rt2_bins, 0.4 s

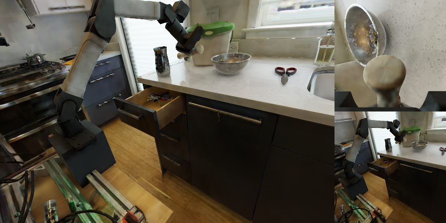R 618 -71 143, 64 -19 -74, -70 26 -67, 36. Camera -101 -576 314, 60 62 -50, 65 -74 -13

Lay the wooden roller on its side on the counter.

0 124 121 96 161 145 118 255
